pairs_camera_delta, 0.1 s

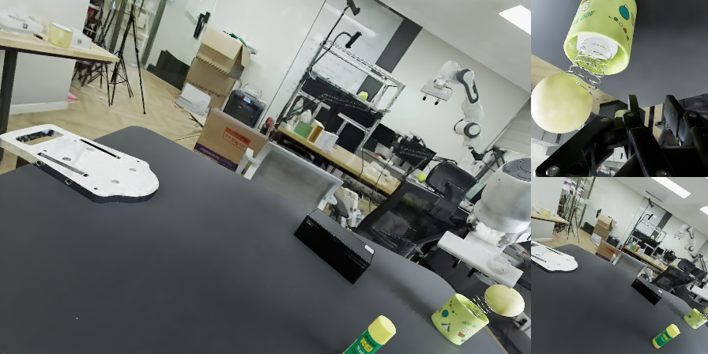R 510 233 672, 16 73 67, -63 -44 64, 27. Camera 355, 47 -81 -35

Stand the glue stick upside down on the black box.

position x=-31 y=-10 z=-35 rotation rx=-10.7 ry=-9.1 rz=-6.1 grip=+3
